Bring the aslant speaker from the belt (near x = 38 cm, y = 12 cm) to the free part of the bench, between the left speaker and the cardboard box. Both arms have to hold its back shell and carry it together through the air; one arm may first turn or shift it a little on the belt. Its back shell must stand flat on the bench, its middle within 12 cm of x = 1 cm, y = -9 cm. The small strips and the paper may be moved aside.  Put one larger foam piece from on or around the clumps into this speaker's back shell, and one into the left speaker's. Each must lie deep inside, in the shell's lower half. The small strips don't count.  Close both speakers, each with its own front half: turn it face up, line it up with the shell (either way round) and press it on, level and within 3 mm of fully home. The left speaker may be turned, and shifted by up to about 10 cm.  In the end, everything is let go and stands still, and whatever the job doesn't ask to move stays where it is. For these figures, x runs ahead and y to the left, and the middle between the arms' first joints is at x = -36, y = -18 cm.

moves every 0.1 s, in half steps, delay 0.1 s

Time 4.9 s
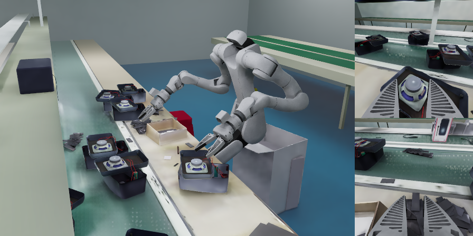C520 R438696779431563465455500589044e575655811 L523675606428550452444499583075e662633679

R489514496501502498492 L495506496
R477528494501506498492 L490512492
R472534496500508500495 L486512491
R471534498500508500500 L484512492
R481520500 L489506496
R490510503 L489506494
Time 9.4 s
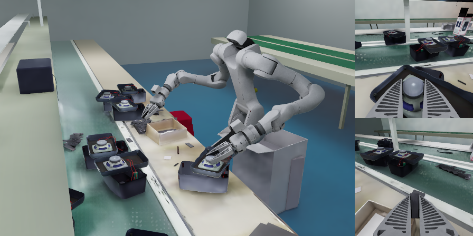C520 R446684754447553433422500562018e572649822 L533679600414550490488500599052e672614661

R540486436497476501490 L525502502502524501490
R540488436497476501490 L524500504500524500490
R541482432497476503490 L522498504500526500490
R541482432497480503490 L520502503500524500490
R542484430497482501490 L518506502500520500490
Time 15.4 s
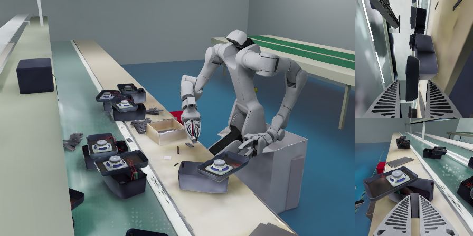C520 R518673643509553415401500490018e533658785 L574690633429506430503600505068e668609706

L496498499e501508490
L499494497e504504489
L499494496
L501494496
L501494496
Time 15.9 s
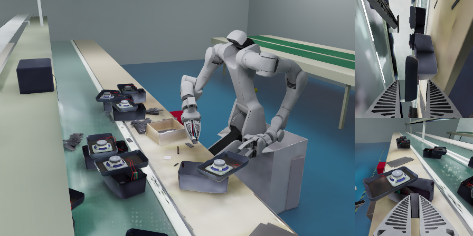C520 R519673643509553415401500490018e533658785 L573690633430505429503600504068e668610705

L501496498
hold
hold
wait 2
L486498486
L473498474499500497500
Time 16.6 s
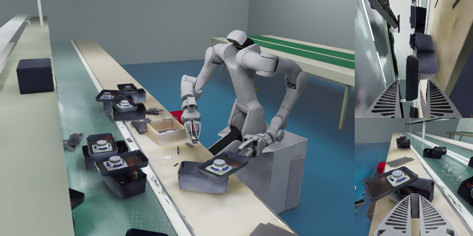C520 R519673643509553415401500490018e533658785 L573689632430505429503600504068e668611704

L469500468e509516463
L468498470499500496500e512518453
L466498469
L466498469
L480500480501500498460
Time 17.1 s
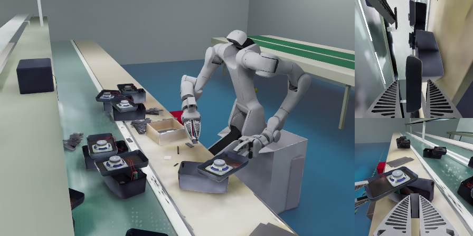C520 R519673643509553415401500490018e533658785 L566689625430506429505600503068e670614698

L492500493500500500460e502506488
L500502500500500500460e502504488
L499502502500500500460
L499502502500500500460
L499502502500500500460
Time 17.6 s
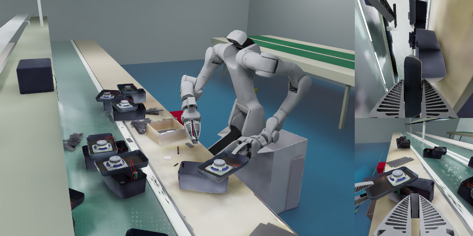C520 R519673643509553415401500490018e533658785 L564689623430506428506600503044e670615696

L500490500
L498478499
L498462495512500515490
L494452492522500527490e522470474
L488444487525502530490e522466468
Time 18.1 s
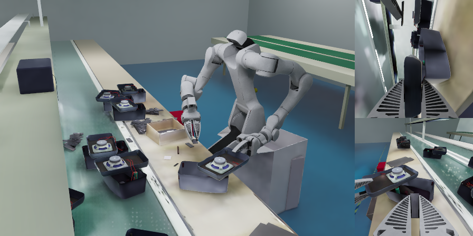C520 R519673643509553415401500490018e533658785 L564684621431506428499600509044e671612695

L484444486526502528490
L484456486526502528490
L485464488526502528490
L486474491526502528490
L489480494526502528490
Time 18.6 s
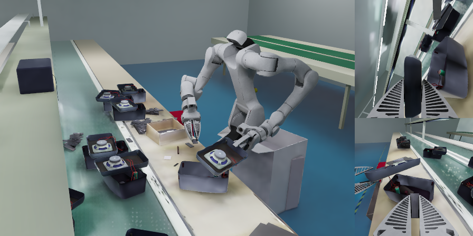C520 R519673643509553415401500490018e533658785 L561673616430504429471589534044e675606689

L492490499535502538490e503498492
L495494502545502546490e501504492
L496496505553500553490
L494496504556500558490
L491496507557500561490
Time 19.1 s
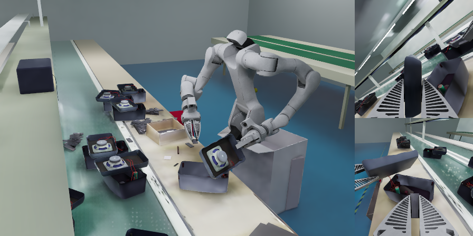C520 R519673643509553415401500490018e533658785 L562673615430505429440549563044e676607683

L489494507557500561490
L489492507560500564490
L489490507559502566490
L489490507561502568490
L487490506563502569490e469542413
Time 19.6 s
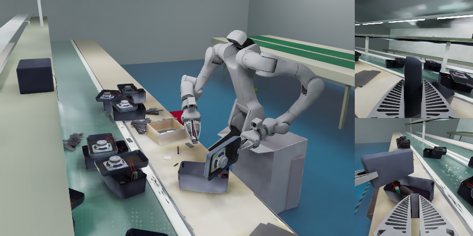C520 R519673643509553415401500490018e533658785 L562674615430504429430478568044e673613670

L485486505563502569490e456544402
L488484504564500571490
L487480500558500569490e470518436
L491480501562498571490e498486476
L494490475554500564490e513466488
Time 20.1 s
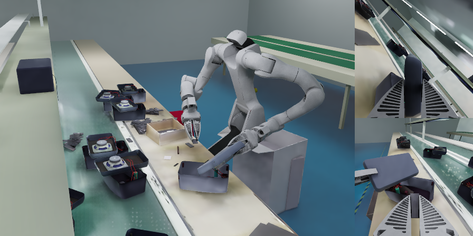C520 R519673643509553415401500490018e533658785 L561675615429505430454422542043e667620654

L494498451548502557490e519456488
L497490454535500546490e515462493
L496490446528502542490e510468489
L491502442519506530490
L493508466510506514490
